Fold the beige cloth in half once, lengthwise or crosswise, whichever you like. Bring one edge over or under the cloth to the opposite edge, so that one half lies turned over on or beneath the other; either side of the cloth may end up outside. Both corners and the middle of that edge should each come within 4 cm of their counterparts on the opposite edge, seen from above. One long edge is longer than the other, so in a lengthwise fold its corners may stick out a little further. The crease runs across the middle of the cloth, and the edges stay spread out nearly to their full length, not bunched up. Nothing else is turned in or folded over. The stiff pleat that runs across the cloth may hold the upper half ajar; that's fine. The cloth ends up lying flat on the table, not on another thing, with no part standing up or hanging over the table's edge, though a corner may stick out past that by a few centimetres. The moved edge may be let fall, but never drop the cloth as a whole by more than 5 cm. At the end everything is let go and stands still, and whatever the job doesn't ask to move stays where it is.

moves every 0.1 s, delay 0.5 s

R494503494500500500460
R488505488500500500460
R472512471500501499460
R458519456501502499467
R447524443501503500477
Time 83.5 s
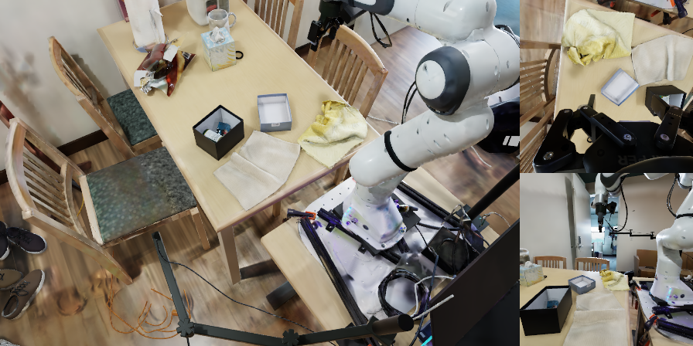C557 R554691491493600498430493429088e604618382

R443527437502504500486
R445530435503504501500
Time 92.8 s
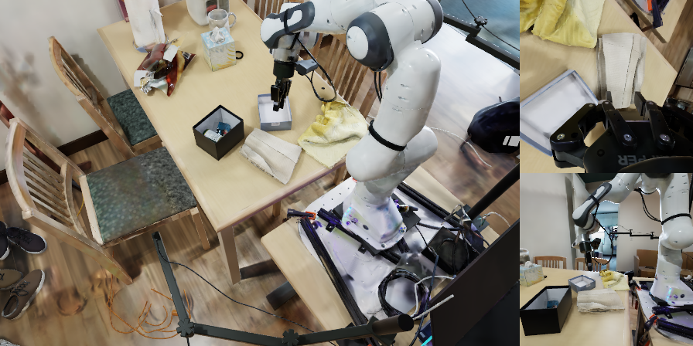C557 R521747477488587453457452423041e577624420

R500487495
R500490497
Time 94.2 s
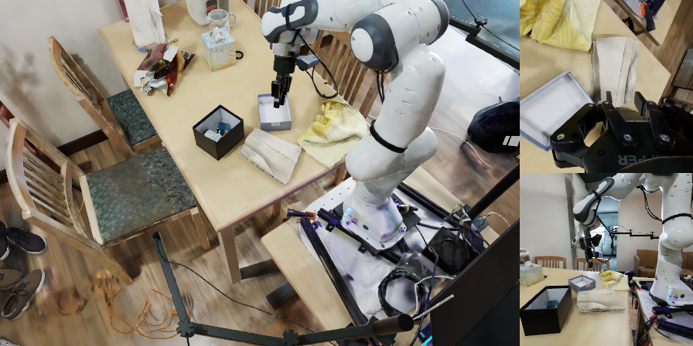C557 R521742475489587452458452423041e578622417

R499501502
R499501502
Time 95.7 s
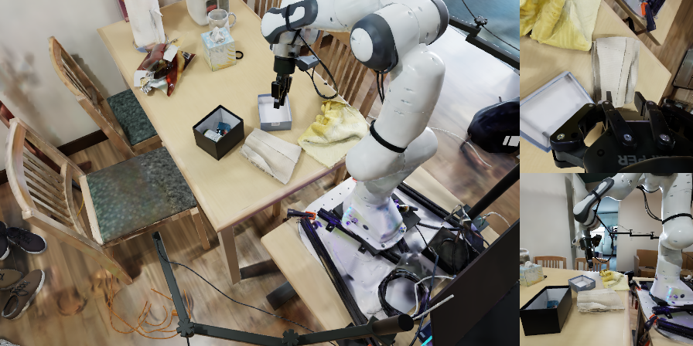C557 R521743475489587452458452423041e578622417

done
